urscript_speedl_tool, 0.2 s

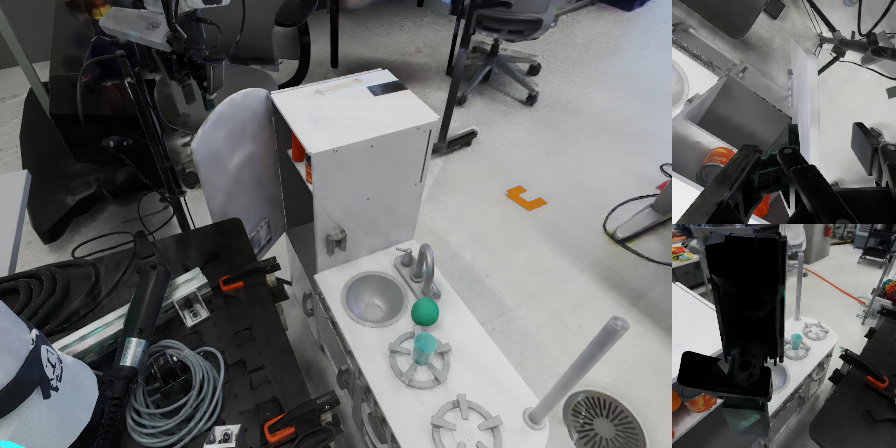R -256 410 715, 0 100 0, -88 0 48, 43. Camera 874, 0 72 69, 100 0 0

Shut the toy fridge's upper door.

speedl(in_tool([-0.002, 0.002, 0.004, 0.00, 0.00, 0.00]), a=5)
rq_move(128)
